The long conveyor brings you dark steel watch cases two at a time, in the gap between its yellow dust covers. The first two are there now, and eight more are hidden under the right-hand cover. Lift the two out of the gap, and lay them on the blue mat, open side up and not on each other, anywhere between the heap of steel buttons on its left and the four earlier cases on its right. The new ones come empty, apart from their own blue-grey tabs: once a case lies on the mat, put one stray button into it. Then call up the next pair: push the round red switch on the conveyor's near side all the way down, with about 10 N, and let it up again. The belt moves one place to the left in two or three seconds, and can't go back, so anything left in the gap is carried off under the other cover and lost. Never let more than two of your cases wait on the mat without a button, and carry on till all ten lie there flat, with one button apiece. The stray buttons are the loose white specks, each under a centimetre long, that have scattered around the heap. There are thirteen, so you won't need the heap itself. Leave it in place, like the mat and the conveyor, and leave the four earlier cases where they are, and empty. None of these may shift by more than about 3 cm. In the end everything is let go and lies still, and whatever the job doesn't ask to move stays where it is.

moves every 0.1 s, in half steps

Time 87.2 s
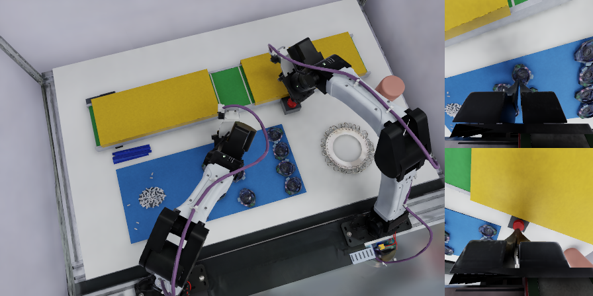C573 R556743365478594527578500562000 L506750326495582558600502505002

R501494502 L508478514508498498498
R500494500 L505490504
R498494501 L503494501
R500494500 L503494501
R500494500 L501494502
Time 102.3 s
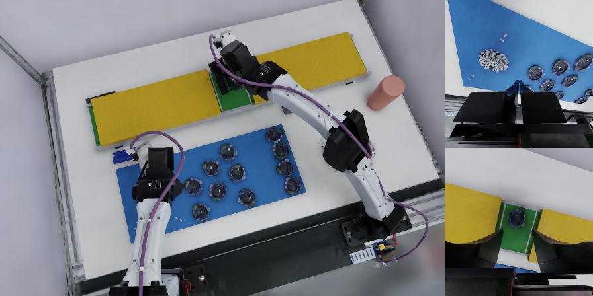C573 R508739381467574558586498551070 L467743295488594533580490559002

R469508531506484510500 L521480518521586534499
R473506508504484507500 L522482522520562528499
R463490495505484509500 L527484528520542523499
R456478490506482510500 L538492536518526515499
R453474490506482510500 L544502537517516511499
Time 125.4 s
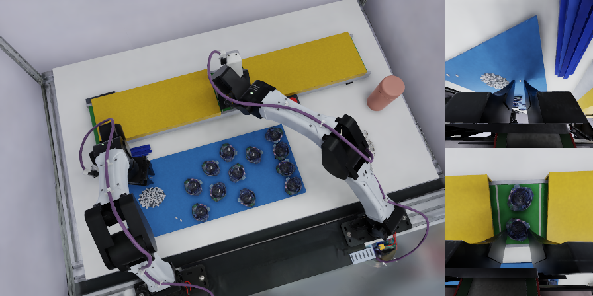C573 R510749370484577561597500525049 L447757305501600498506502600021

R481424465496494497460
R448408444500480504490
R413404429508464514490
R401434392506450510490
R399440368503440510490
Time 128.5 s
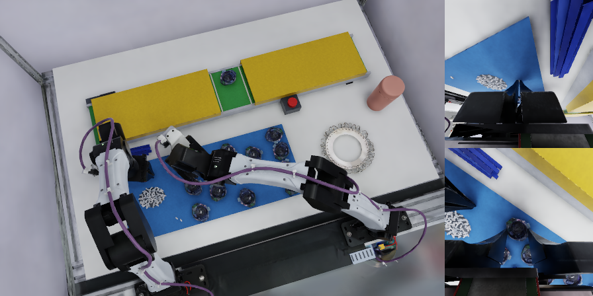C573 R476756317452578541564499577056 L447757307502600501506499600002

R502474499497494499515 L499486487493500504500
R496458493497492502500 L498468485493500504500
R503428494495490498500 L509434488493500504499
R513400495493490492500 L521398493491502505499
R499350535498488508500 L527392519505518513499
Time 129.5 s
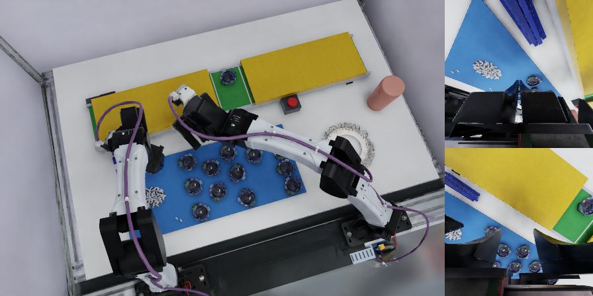C573 R485738343452576543566500575077 L457745313490599511542494591002

R558448630507486512500 L538460536535602542499
R563460621504484507500 L544460542537606541499
R557456626507486512500 L541462541537602541499
R549450638510490515500 L537460539537598539499
R534456618510490515500 L530468529533580534499
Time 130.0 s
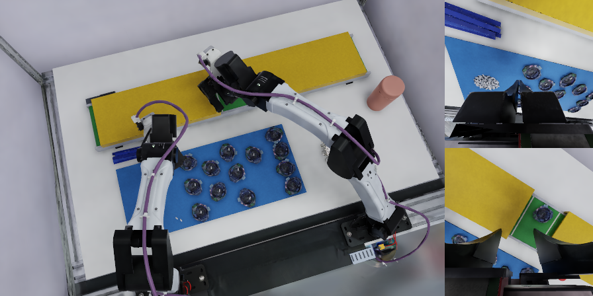C573 R501736370452574546569500572077 L467746314487594532586495550002

R526472596509488511500 L528474526528564530499
R510482575509486511500 L532480537524542523499
R495480574513486516500 L540486547522528515499
R493496554510486510500 L537496539517516509499
R502514533505488504500 L530516525507510505499
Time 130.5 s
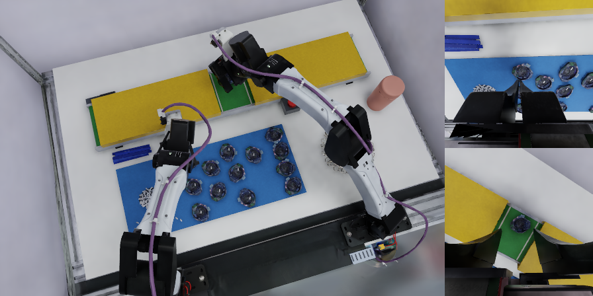C573 R507740385451573548570500572077 L475747317489590542596499528002

R500502521502488503500 L517516514503506505499
R493490513503488505500 L508504510503502505499
R486482508504488507500 L503488514507502505499
R485474506505488509500 L503482517509502504499
R485470506507490508500 L503480517509502504499
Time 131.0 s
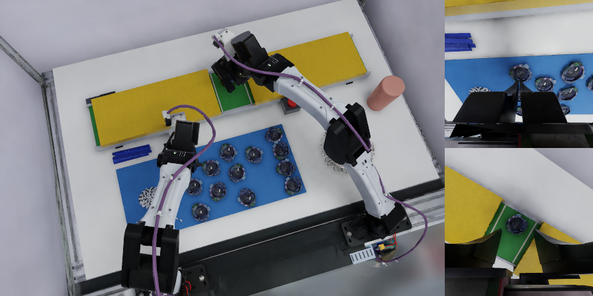C573 R508744386452574547569500572077 L476751317488591540596500527002

R485470506507490508500 L502482515508502502499
R486470508507492508500 L502482515508500502499
R489470509507494508500 L501482513508500502499
R491474509506496506500 L501484511507500501499
R495482507 L501484511
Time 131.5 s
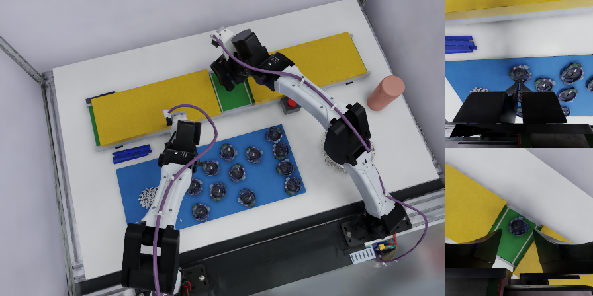C573 R507741386448572546566500575077 L476750318487590541596501527002

R497488504 L500486509
R500494500 L501486506
L501486506
R502504499 L501488506
R501504497 L501492506
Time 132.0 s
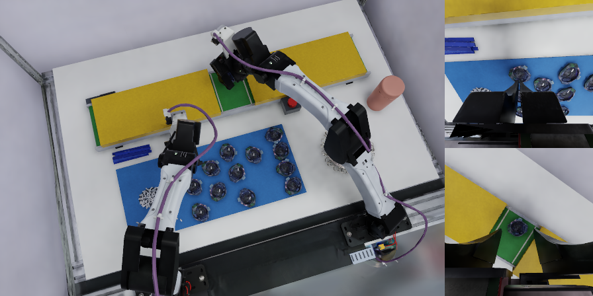C573 R506740387447571547566500575077 L476749318487589543596501527002

R501504497 L500498504
R502502499 L500500500
R502502499
R501502497
hold
R501504497
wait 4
R501518497 L499518498
R501532497 L499532498
R501544497 L499538498
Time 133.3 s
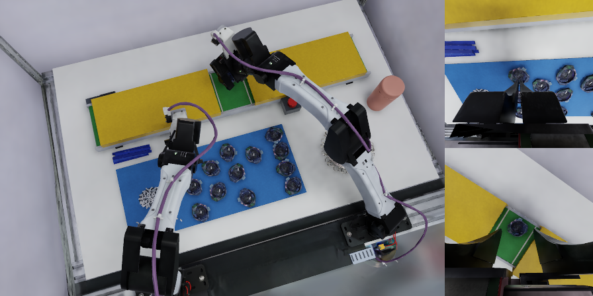C573 R507741387447571546566500575077 L476748320488588546596500527002

R501550497 L498548492
R499538498 L499544487492502502499
R497528502 L498540485491502500499
R495522503 L500534484489502501514
R495520503 L497528483489500501514
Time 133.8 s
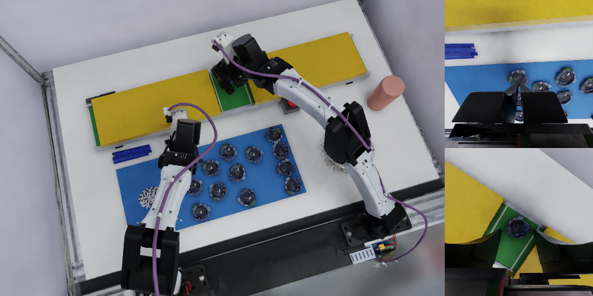C573 R507747386448572545566500575077 L476749321488587548596499527008

R497516502 L499512482489502501512
R498516501 L497496481489502501500
R498512501 L478486448486500499500
R498510501 L460476419483498498500
R499510498 L450478397475480489500
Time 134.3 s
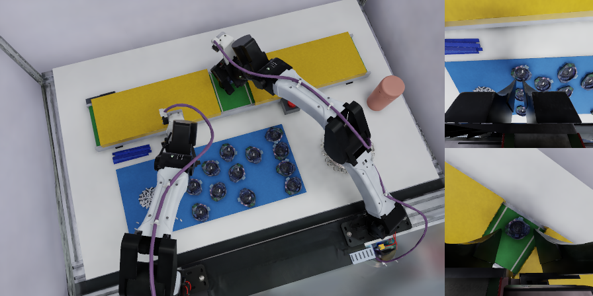C573 R507748386447572546566500575077 L475747318488588546596499528015

R499510498 L450494381464462481500
R499510498 L457520373453448473500
R501508497 L462536366445440467500
R503506498 L446528358448428465500
R505506497 L432516353452418463500
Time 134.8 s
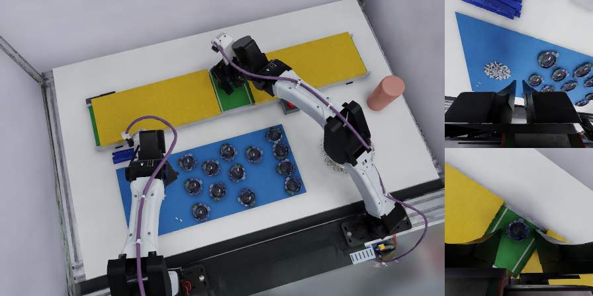C573 R506748387446570547565500576077 L460743300488596525579494561015

R504506495 L433510363456416465500
R505506497 L445510373457418464500
R505504497 L461522401464432468500
R505504497 L464530424470444471500
R505504497 L465536442479464479500
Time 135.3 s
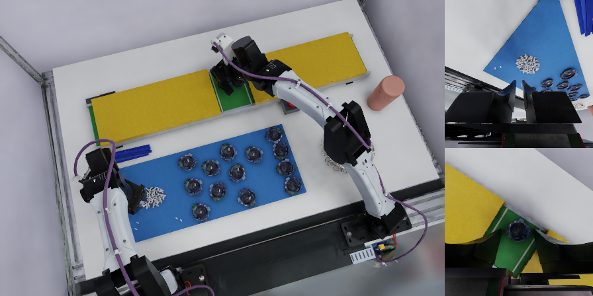C573 R506749387446570547565500576077 L444743284494600507541496591015

R505504497 L465542449488480486500
R505504497 L473548451492492490500
R505504497 L479560450493500492500
R505504497 L501566444487504489500
R505504497 L515566444484506484500
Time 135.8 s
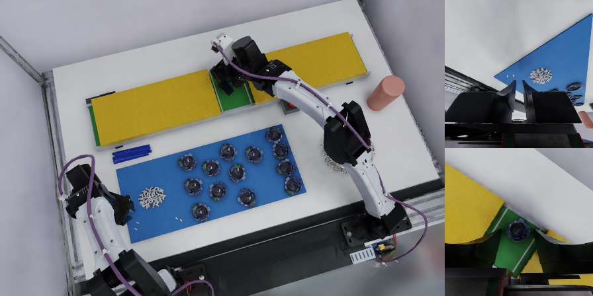C573 R506749387446570547565500576077 L436750278494600505531497595015

R505504497 L520552454485506485500
R505504497 L522540465487506484500
R505504497 L520528475489504488500
R505504497 L521524477490504487500
R505504497 L523524476490504487500
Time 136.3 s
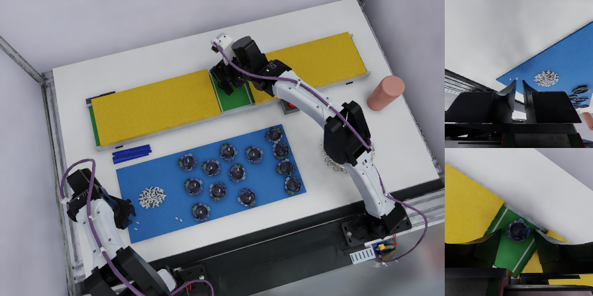C573 R506749387446570547565500576077 L436752275495600503533498595015

R505504497 L523524476489504488500
R505504497 L521520477489502488500
R505504497 L515512485493500492500
R505502497 L510504490497500495500
R503502498 L507500492
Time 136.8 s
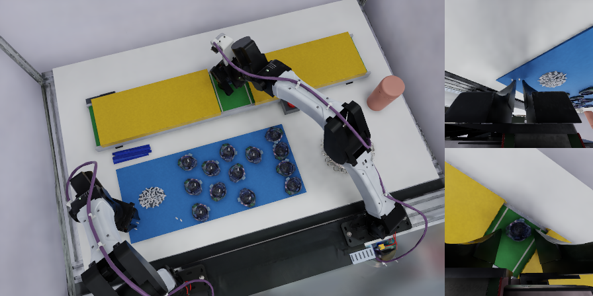C573 R506749386446571546565500576077 L438756273500600499534501594015

R504502500 L504498495
R504502500 L501496497
R503502501
R503502501
R503502501
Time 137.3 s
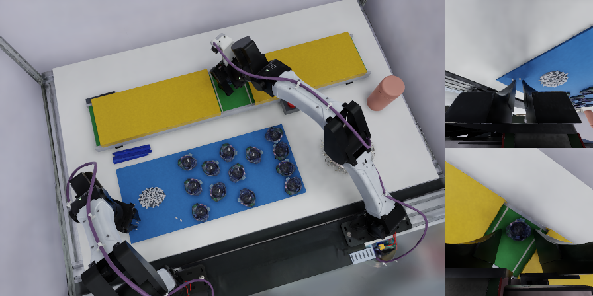C573 R506749386446571546565500576077 L439756272501600499534501594015

R503502501
R503502501
R503502501
R503502501 L499498503
R503502501
R503502501
R503502501
R503502501
R503502501
R503502501
R503502501
R503502501
hold
R503500501500502500460 L498506501
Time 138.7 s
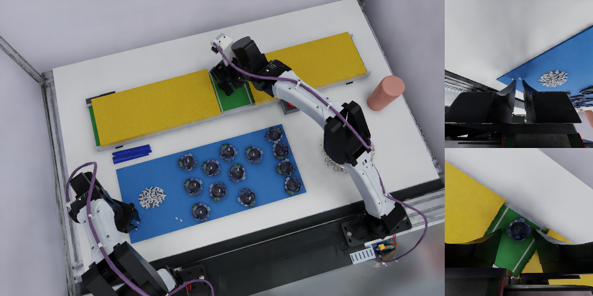C573 R506749386447571546565500576072 L439755272501600499534501594015

R503500501500502500460 L497510504
R501496502500502500460 L497514504
R499492503501500502460 L497520504
R493454492503498505460 L497520504
R487416480508494510460 L499518503
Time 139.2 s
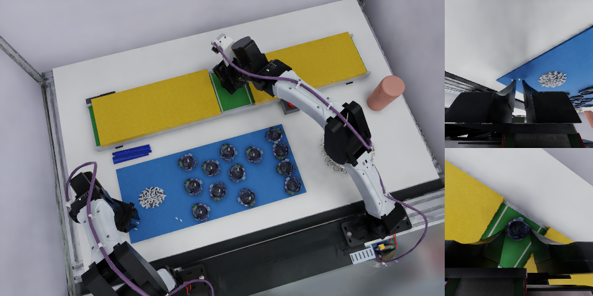C573 R507749386448572546566500575058 L438756273500600500534500594015

R487396448512482514490 L502518499
R478380423520470523490 L502518499
R481386392524460526490 L503518496
R485402378524456528490 L503518496
R483420366524452528490 L503514496
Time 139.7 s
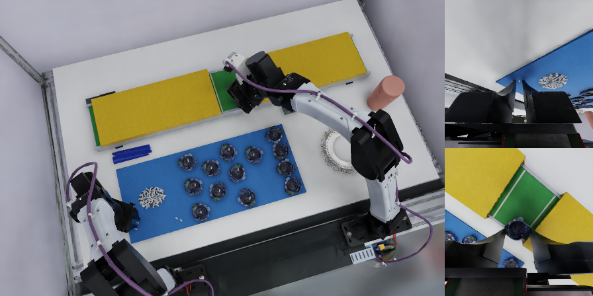C573 R519744363448578535558502582058 L438757273501600499534500594015

R480430360523452529490 L502508499
R479430363524452530490
R479432363522452531490
R482436361519450530490
R486442355517448530490
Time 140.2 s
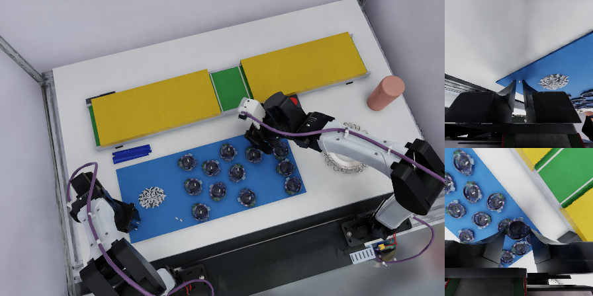C573 R529743330442579521538503593058 L438757273501600499534501594015

R473438378524452535490
R462430402530458541490
R451456424528468542490
R448484435522476540490
R453518453516482532490
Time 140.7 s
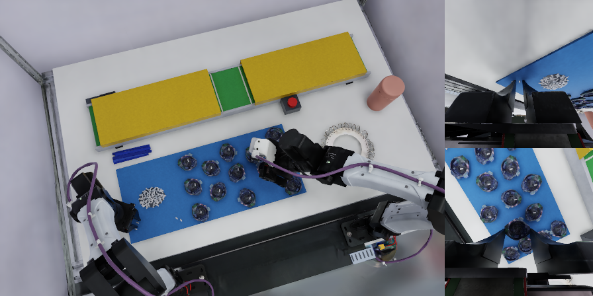C573 R534746308435575512519501598058 L438757273501600499534501594015

R457536471510486526490
R451520498510492526490
R443510509509494529490
R439492513509496529490
R437482514510496531490
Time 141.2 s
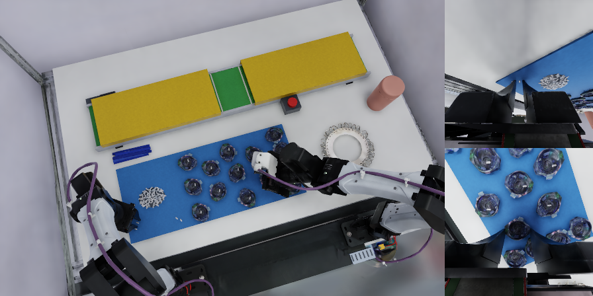C573 R537755304437577510517501599059 L438757273501600499534501594015

R446492510507494526490
R453502506506494519490
R453502506505494518490
R453502506505494518490
R453500506505494518490
R453500506505494518490
R453500506505494518490
R453500506505494518490
R453500506505494518490
R453500506505494518490
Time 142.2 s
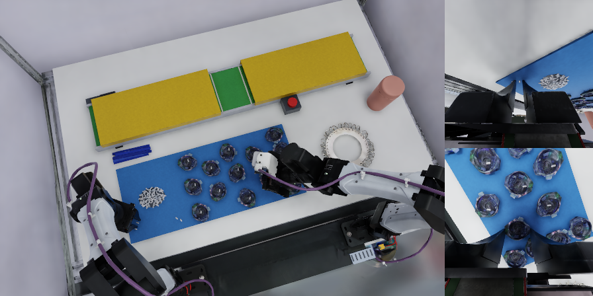C573 R537756304436576510518501598059 L438757273501600499534501594015

R480500502505494518490 L498504501500500500485
R505498497503494517490 L498506501500500500485
R511500491501494511516 L499504498498500501492
R516502487496494500516 L498502492495500503500
R511490483494494494515 L498486492495500503500
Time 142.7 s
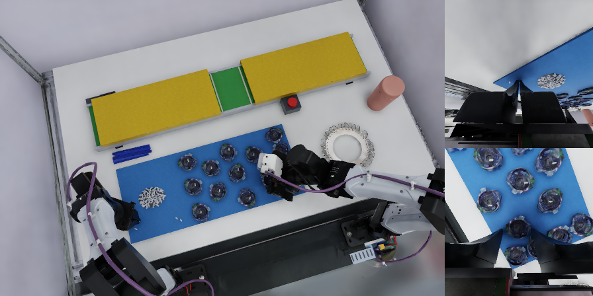C573 R540755303434574510517502599072 L439757274502600501533498594002

R511476487494494494500 L497468490495500503500
R508446489494494494500 L510434490491498500499
R498418492495494498500 L522398490490496499499
R486388519504502507500 L537388518501502506499
R478366542511510517500 L553396542512510514499
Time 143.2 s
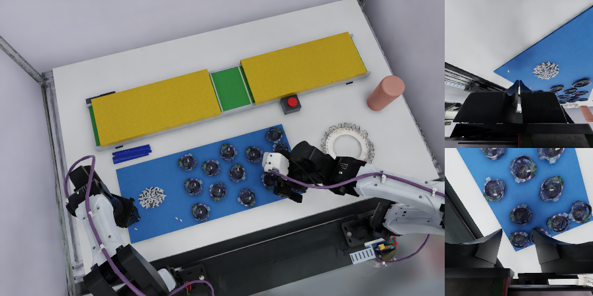C573 R546748301441580507518505598073 L442748276502600500534499594002

R503376555514528517514 L562426537521520521499
R532392558513542516514 L557450528524526526499
R563400568512558518511 L575466532529532527499
R578396583514566522500 L601478538533540530499
R561400585517560527500 L630480556537550530499
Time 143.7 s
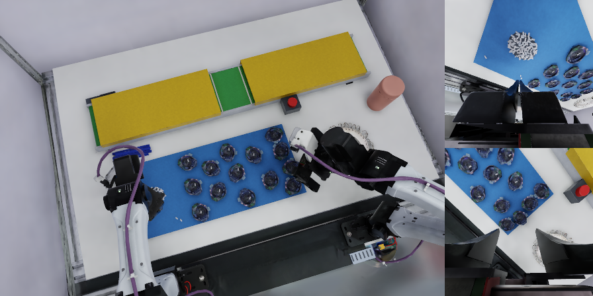C573 R558733310444578527544500590087 L457742281493599513555493583002

R538408577518548529500 L641478568542552527499
R500426553516524525500 L646474577547552527499
R476440539514510522500 L647470579550552525499
R462444530514500522500 L650472577551552522499
R457444530516498521500 L653472578548552521499
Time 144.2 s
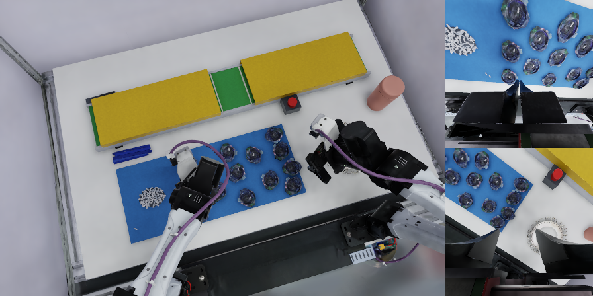C573 R568729315450576541563500578087 L490741290492593537588489547002

R456444531516498521500 L657470580548554521499
R456444531516498521500 L664460585551556517499
R459448530516496521500 L657454584552556515499
R465462524514496517500 L648456580551556513499
R473474517510496515500 L607458562545548511499
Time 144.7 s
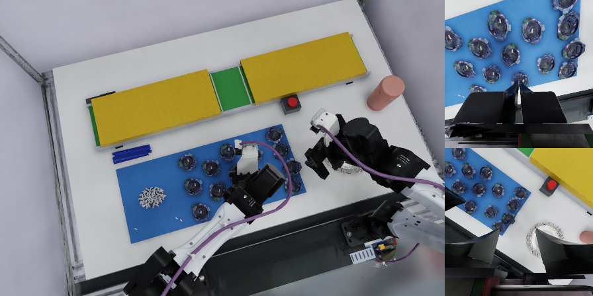C573 R566724318446572544563500578087 L522744298502583556600496503002

R477482513508496510500 L574462546539542513499
R484486509507498508500 L559462540532526508499
R490492506505498504500 L559466545526514502499
R497496502 L566480545520506498499
L572482547519502494499
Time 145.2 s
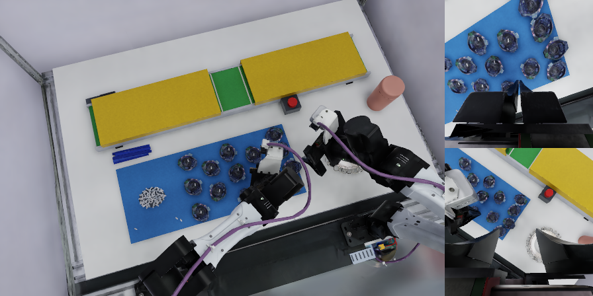C573 R563722320443568546563500578087 L532747301507579561599501487002

R503502496 L555492538516500496499
R503502496 L539504529511500499499
R503502496 L524494523511498499499
R503502498 L521478525511498496499
R503502496 L521462525515498494499
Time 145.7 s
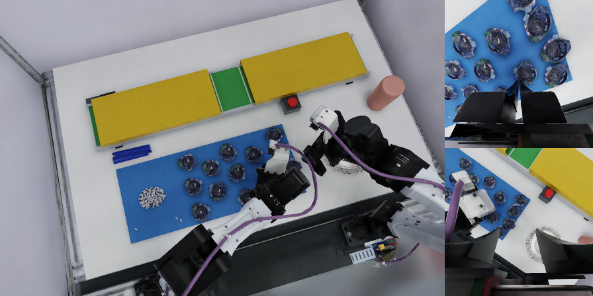C573 R563722320443568546563500578087 L535753302505580560599504486002

R503504496 L522460527516498491499
R503504498 L522460527516498491499
R503504498 L524460526516498491499
R503506498 L523462524514498492499
R503506498 L517468518510498494499
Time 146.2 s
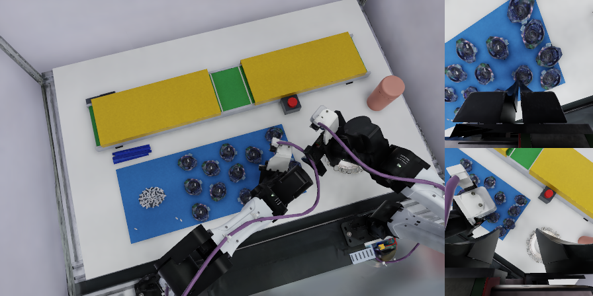C573 R563721320443567546562500578087 L538750305507577564599502487002

R503506498 L507480508505498497499
R503506498 L497492499
R503506498 L495498496
R503504498 L495498496
R502504499 L495498496
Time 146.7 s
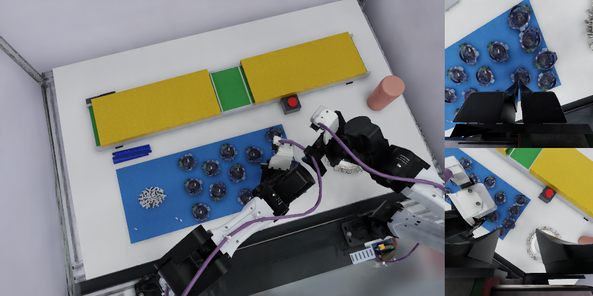C573 R563721320443568546562500578087 L539748306507575565599502487002

R502504499 L495498496
L495498496
L495498496
L495500496
L495502496
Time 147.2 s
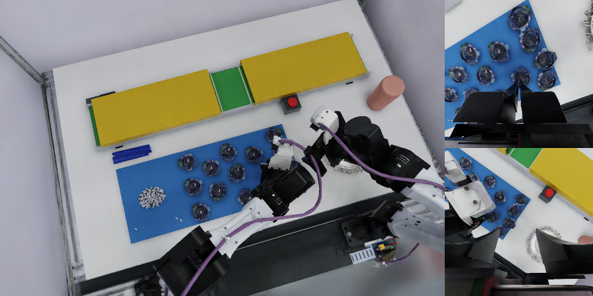C573 R563722320443568546562500578087 L538748306507575566599501487002

L498504497
L498506497
L499504498
L499504498
L499504498
L499504498
L499504498
L505510497
L509516495
L512520493
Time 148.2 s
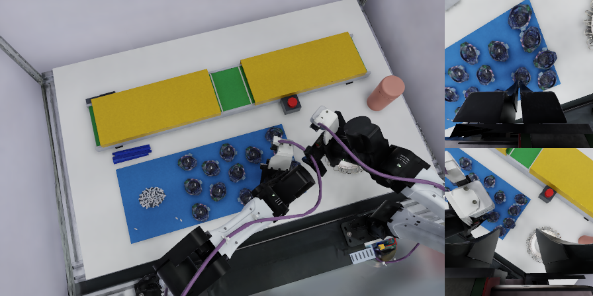C573 R563722320443568546562500578087 L539748305507575565599501488002

L517526493
L511530496
L507534501
L504540503
L502544503
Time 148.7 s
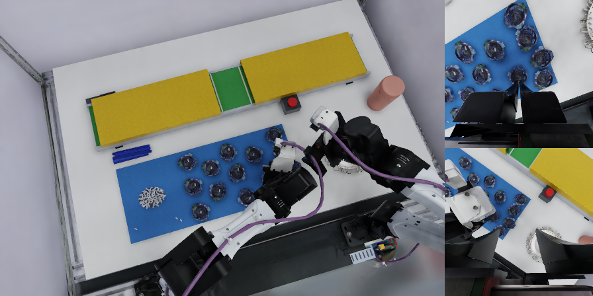C573 R563722320443568546562500578087 L540749304509575565599500487002

L498542501
L497534502
L495524503500500504514
L496516505499500503514
L496500505500500504512
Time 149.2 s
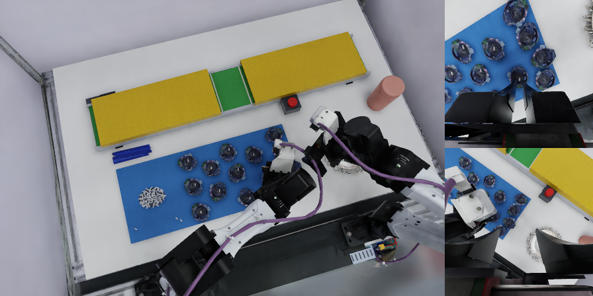C573 R563722320443568546562500578087 L540750304508575565599500487014

L496482505
L488454500497500506500
L485426497495500507500
L483396503499502503500
L480386502500506500500
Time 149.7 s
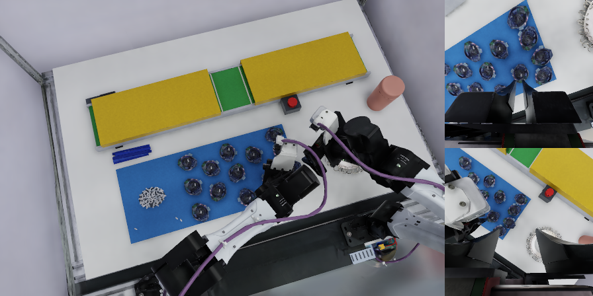C573 R563722320443568546562500578087 L539741303507576564599502487015

L450408496503510498540
L423434493505512497540
L376468475501514502540
L344494458497516506535
L337506449492520507530
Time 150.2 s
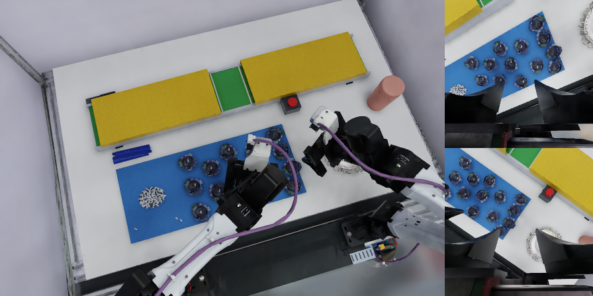C573 R563722320443568546562500578087 L518728300510574566599499485079

L339508445492524507515
L353506445495530503500
L362508446496536500500
L369502454499538498500
L376494462505538497500
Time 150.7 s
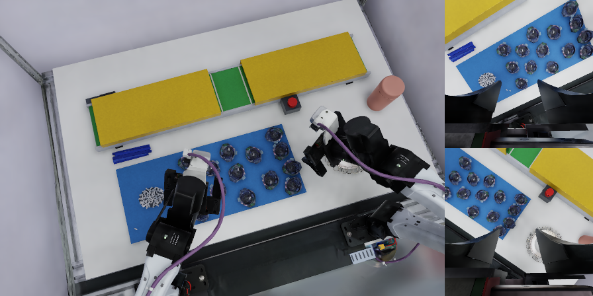C573 R563722320443568546562500578087 L483725292513572568599497484087

L364492470506526499500
L354494476507516501500
L375500485504510503500
L403498494504512503500
L462490510508522502500
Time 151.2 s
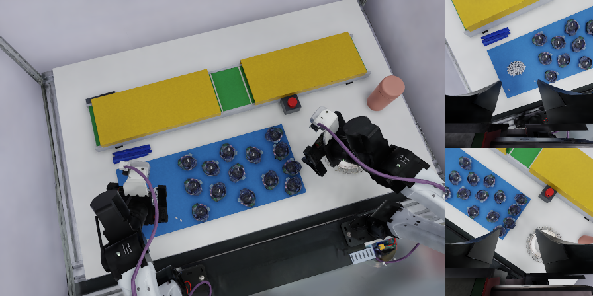C573 R563722320443568546562500578087 L453725286505571570600498494087

L494482517510524501500
L511482519509522500500
L512482518508518498500
L510484517508514498500
L509486516505512497500
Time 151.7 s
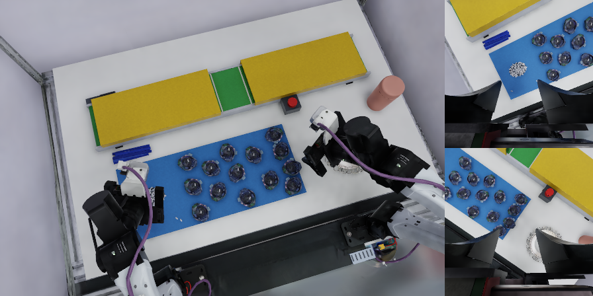C573 R563722320443568546562500578087 L452724287509570571599499488087

L506488515505510497500
L503492510503506498500
L503496505
hold
hold
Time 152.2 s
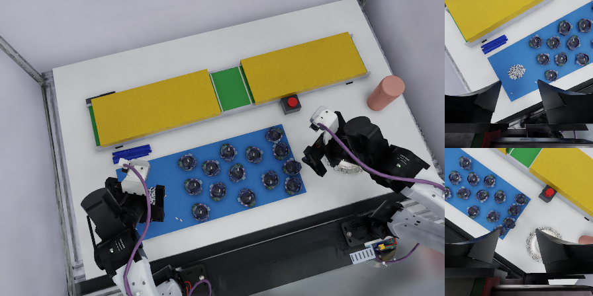C573 R563722320443568546562500578087 L453723288513568572599498484087

hold
hold
hold
hold
hold
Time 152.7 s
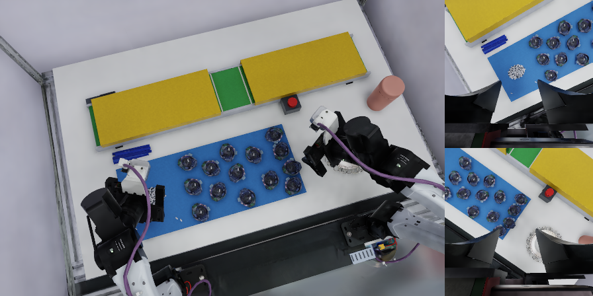C573 R563722320443568546562500578087 L453723288513568572599498484087

hold
hold
hold
hold
hold
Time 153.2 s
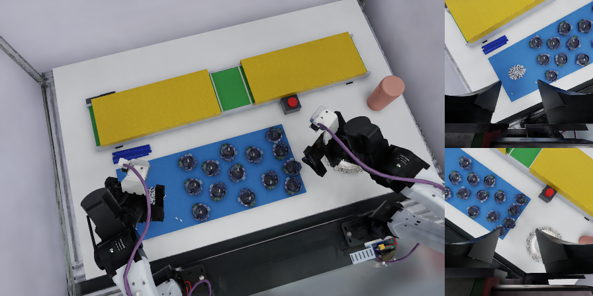C573 R563722320443568546562500578087 L453722288513568572599498484087

done
